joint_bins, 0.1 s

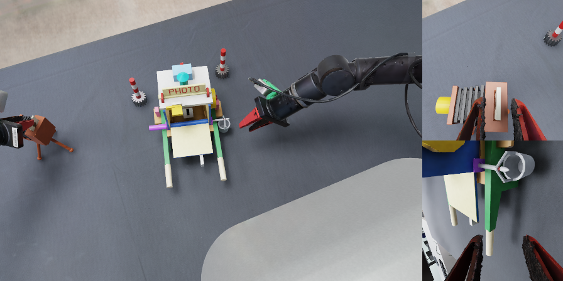R joints 22 129 -69 1 -38 64, 433 -139 124, 14 69 -71, -17 -69 -71, 31. L joints -32 128 -102 -7 36 16, 625 342 182, 56 -43 -70, -61 -79 0, 21. Camera 169 79 783, 37 -16 -91, -40 -92 0

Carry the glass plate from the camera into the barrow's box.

128 128 128 128 128 128 87 129 130 126 127 127 129 55
